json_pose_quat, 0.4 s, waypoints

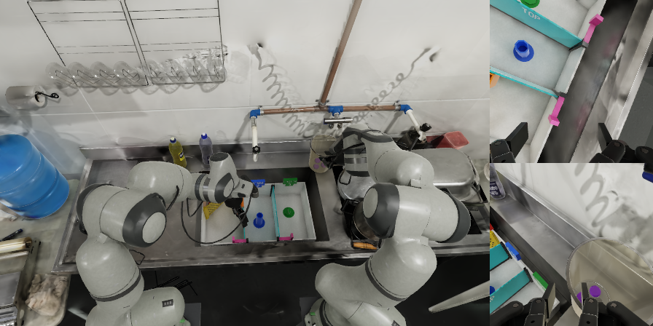R 625 -379 185, 58 41 -70, 67 -73 12, 36. L 382 9 85, -29 -21 -93, -85 -39 36, 86. Camera -122 16 1250, 56 -3 -83, -5 -100 0
{"right": {"position": [0.625, -0.379, 0.185], "rotation": [0.086, -0.852, -0.354, -0.375], "gripper": 0.036}, "left": {"position": [0.382, 0.009, 0.085], "rotation": [0.170, 0.832, -0.524, -0.069], "gripper": 0.086}}

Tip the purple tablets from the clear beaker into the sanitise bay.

{"right": {"position": [0.625, -0.378, 0.185]}, "left": {"position": [0.407, 0.068, 0.090], "rotation": [0.275, 0.895, -0.342, -0.085]}}
